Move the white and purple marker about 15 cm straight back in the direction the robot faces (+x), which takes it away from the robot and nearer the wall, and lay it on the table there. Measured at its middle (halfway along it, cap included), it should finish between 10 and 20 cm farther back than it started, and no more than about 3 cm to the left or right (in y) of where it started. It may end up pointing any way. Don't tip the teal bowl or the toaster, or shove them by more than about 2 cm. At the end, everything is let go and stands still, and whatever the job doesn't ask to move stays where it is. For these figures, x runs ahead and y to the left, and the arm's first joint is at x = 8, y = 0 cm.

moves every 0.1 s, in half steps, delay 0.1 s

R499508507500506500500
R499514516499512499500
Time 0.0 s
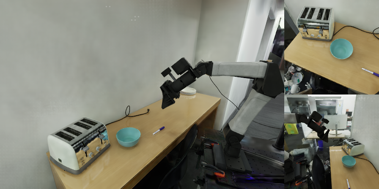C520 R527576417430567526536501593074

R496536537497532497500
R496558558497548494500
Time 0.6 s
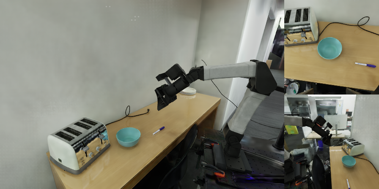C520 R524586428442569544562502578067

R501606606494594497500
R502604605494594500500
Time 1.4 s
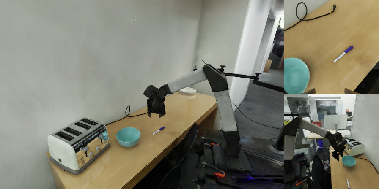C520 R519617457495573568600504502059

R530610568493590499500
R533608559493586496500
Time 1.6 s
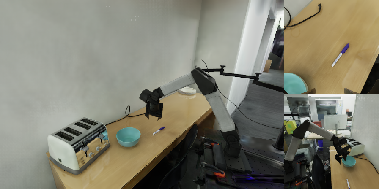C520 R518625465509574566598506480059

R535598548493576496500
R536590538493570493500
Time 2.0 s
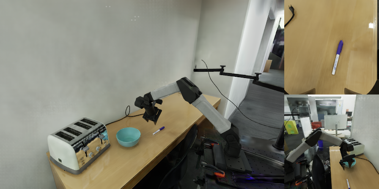C520 R517638475529576558584509446059

R543552501492536490500
R538542497494526489500
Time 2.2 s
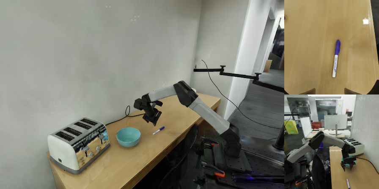C520 R518642477534577554577510437059

R536534493492516488500
R531528493494510489500
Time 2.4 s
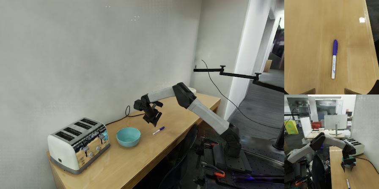C520 R518643477537577552574510433059

R531526493494508489500
R529526494494506489500
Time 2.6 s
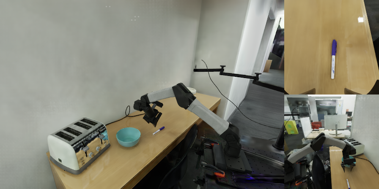C520 R519643477538577551573509432059

R528526493494504489500
R525526496494504489500
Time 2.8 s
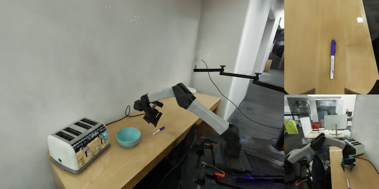C520 R519643477539577551572509431059

R522526496494504492500
R517518496495502493500
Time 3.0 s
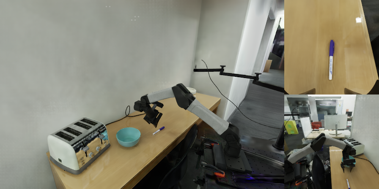C520 R520645476541577550572507431059

R510506498
hold
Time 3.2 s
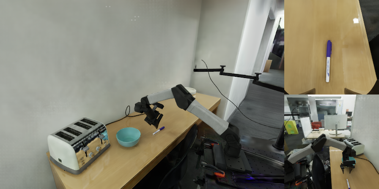C520 R522647476543577548571504430059

hold
hold
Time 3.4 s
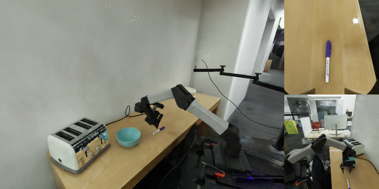C520 R522647476543577548571504430059

R502504507500500500495
R505512515500500500495
R516530536
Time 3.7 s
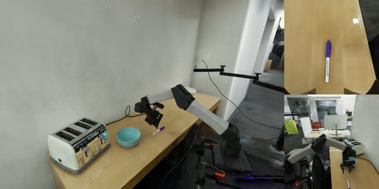C520 R522647476543577548571504430053

R528548552500500497500
R522544547
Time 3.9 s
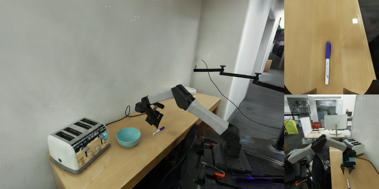C520 R524648478544577547571503429053

R522548547500498497500
R515540543
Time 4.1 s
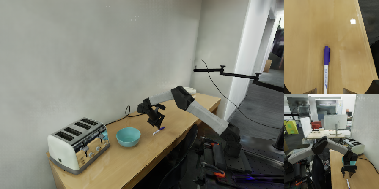C520 R528653482546576545569501428053

R506536544501496501500
R502526537
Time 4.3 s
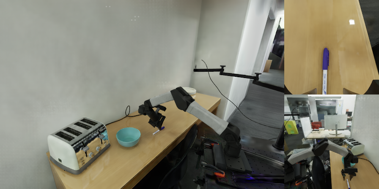C520 R530656484547576545569500428053

R503528530503496503496
R503526524
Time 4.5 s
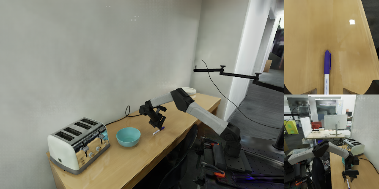C520 R531659487547576545569500428053

R501526520
R502526518
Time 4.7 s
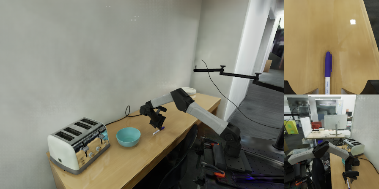C520 R531660488546576545570501428047

R505528515
R509530511
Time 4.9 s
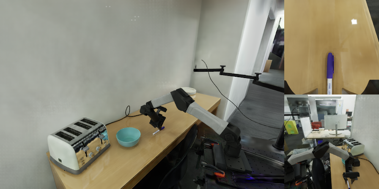C520 R531660489545576546570502428048

R509530508
R507530507
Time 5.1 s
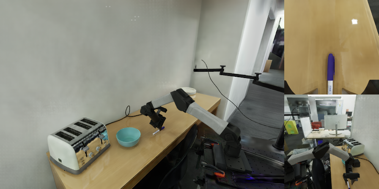C520 R532662490545576546570502429048

R505530507
R504526504
